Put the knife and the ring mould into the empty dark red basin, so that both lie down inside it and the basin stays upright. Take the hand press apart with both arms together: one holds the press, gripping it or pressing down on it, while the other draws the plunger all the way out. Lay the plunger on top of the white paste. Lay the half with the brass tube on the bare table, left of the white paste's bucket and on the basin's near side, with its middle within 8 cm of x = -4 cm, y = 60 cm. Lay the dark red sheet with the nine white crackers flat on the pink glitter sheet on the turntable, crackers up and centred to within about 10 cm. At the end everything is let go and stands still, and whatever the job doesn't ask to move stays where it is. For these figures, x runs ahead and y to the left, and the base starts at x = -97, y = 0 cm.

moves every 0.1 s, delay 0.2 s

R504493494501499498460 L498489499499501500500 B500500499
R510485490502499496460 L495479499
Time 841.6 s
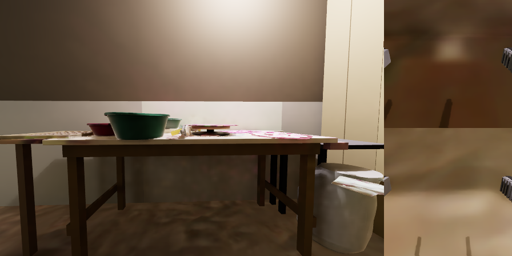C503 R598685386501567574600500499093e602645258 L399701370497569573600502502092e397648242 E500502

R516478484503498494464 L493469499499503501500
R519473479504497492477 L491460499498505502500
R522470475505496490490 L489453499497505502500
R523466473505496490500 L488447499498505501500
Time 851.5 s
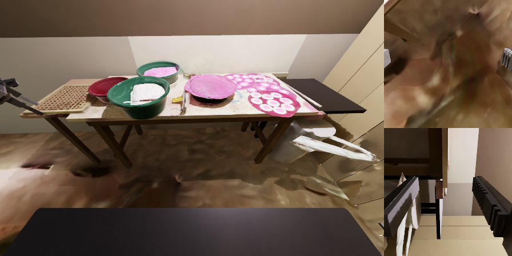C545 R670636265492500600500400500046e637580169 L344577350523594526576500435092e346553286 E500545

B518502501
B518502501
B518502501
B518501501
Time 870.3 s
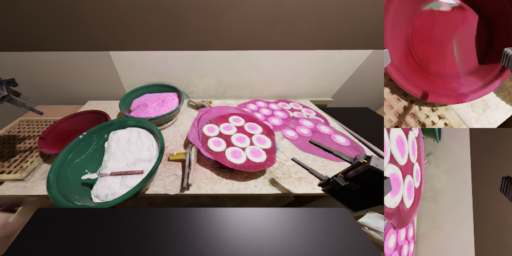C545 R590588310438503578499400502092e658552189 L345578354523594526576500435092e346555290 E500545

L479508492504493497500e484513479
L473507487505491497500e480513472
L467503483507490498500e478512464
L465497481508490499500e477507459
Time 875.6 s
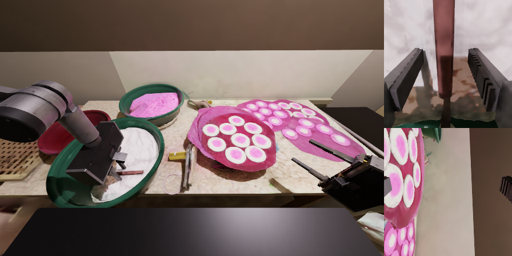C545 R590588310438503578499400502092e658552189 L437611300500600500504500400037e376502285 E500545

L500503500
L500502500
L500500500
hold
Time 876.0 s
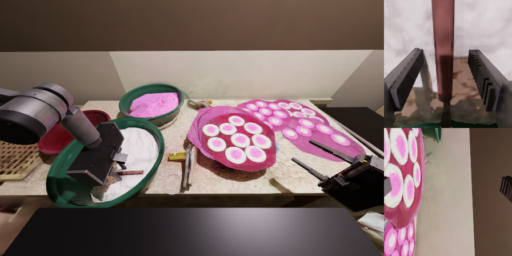C545 R590588310438503578499400502092e658552189 L437612300500600500504500400037e376503286 E500545

hold
L499498500
L499497499
L500499499
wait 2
L500500500500500500463
L500499500500500500463
L500499501500500500474
L500500501500500500487
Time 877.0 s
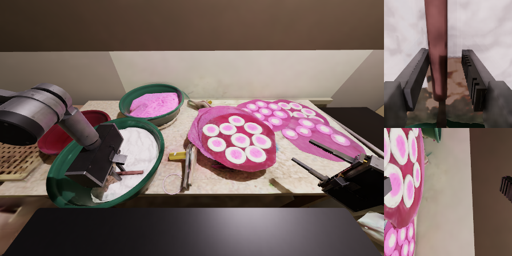C545 R590588310438503578499400502092e658552189 L437612299500600500504500400020e376503286 E500545

L500500500500500500487
L500500500500500500487
L500488500
L500477500
L500470500
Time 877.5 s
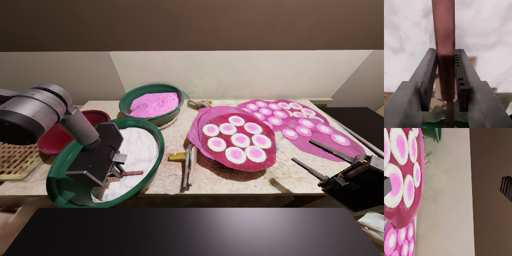C545 R590588310438503578499400502092e658552189 L436611300499600500504500400014e376502285 E500545

L500466500
L500464501
L500464500
L500480500
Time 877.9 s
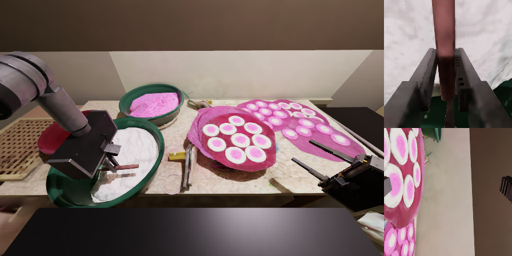C545 R590588310438503578499400502092e658552189 L436598300499600499504499400014e374499280 E500545

L500495500
hold
hold
hold
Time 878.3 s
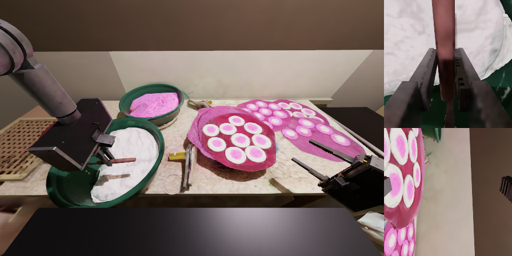C545 R590588310438503578499400502092e658552189 L437590300500600500504500400014e373498277 E500545

L501499504500501500490e500501502
L504495514502503498490e499504506
L507490528504505496490e496509510
L507485541505506495490e495514515
L504483553505506495490e494519519
L497483561506506495490e493524521
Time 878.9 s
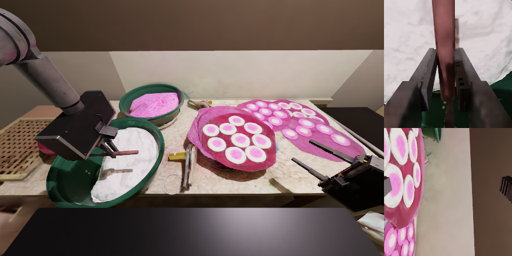C545 R590588310438503578499400502092e658552189 L439587309504600504498504400014e372501280 E500545

L487484567507505495490e491528521
L475488571506503496490e490531521
L460496570505500498490e490534520
L446505565503498500490e490536518
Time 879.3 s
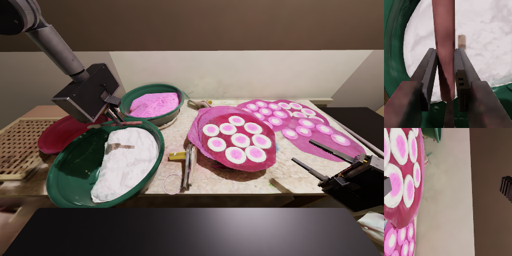C545 R590588310438503578499400502092e658552189 L435579337512598513490514402013e369511289 E500545

L434514556501497502490e491537516
L425524544498495504490e490537513
L420532529495494504490e491536510
L419536516493493504490e491534507
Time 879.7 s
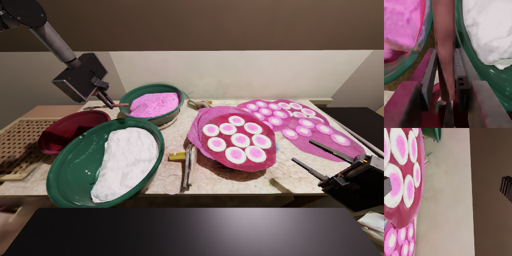C545 R590588310438503578499400502092e658552189 L411582364511598517492518402013e365526296 E500545

L425538503492493505490e492531505
L435537493491495504490e493527502
L446531488492496503490e494522501
L461524487493496502490e495516500
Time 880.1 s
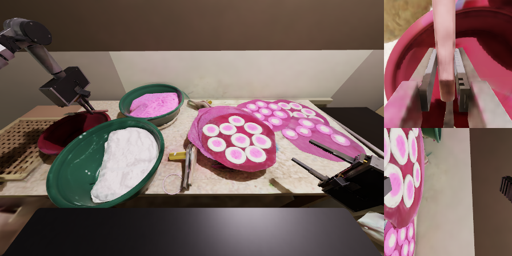C545 R590588310438503578499400502092e658552189 L377597369503600508500508400013e361540299 E500545

L477514491496497501490e498509500
L492505497e499503500
hold
hold
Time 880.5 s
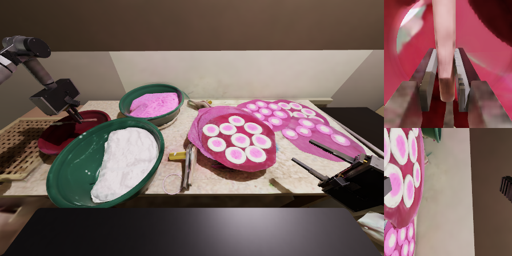C545 R590588310438503578499400502092e658552189 L363606365500600500504500400013e359547299 E500545

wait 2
L500517501500501500490e497508499
L500550501500503500490e491525496
L499556498499503500490e490528495
L499528497e496514498
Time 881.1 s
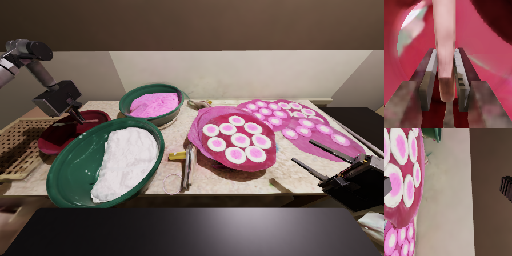C545 R590588310438503578499400502092e658552189 L363611366501600501502501400013e359549299 E500545

L500505499
hold
hold
hold
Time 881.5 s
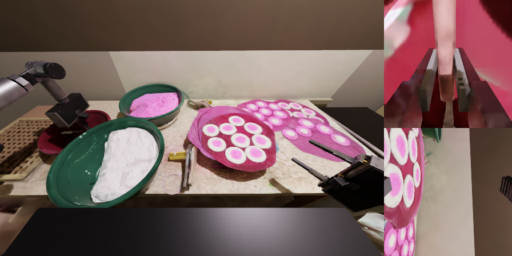C545 R590588310438503578499400502092e658552189 L363623365500600499501499400013e356555298 E500545

L499506501
L499512501
L500514500
L500512500
L499512500
L499512500
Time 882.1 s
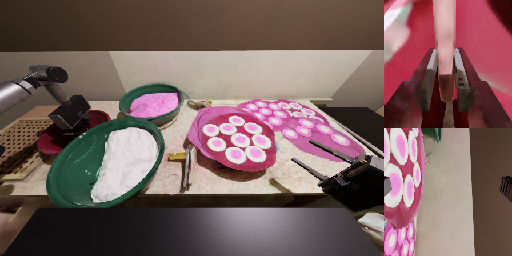C545 R590588310438503578499400502092e658552189 L363627365501600500501500400013e356557297 E500545

L500511500
L500509500
L500504499500501500517
L500501499500501500517
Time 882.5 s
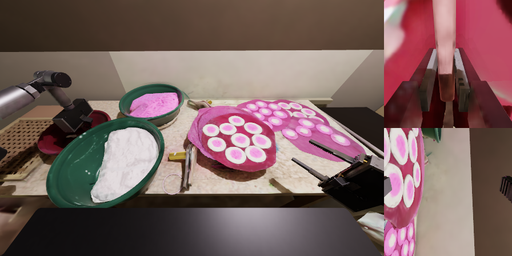C545 R590588310438503578499400502092e658552189 L363631366501600500501500400013e356559297 E500545

L499500500500500500511
hold
hold
hold
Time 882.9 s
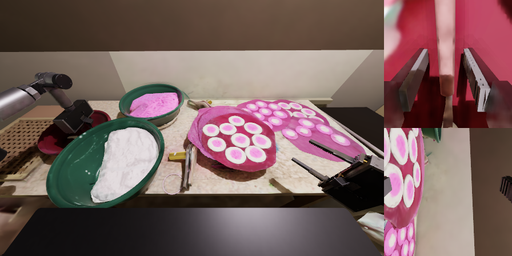C545 R590588310438503578499400502092e658552189 L363632365501600500500500400029e356560297 E500545

L500488500
L500475500
L503467498500500500536
L506462495501500500536
L508457493501500500526
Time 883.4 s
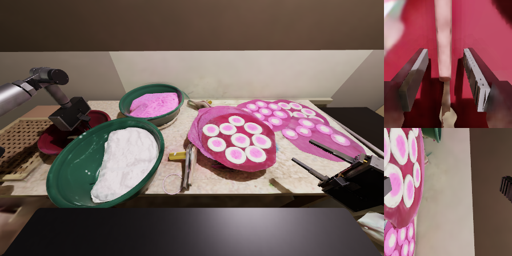C545 R590588310438503578499400502092e658552189 L362626365500600499501499400034e356557297 E500545

L509453492500500500513
L510453491
L510452491
L509452491
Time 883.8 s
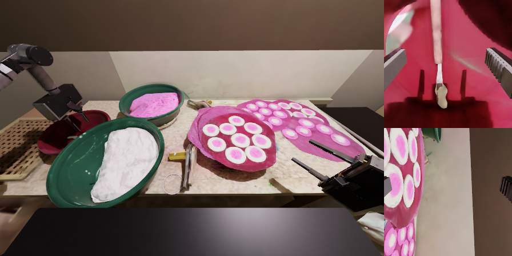C545 R590588310438503578499400502092e658552189 L365607361500600499501499400065e356548296 E500545

L510453491
L506473496
L501492500
hold
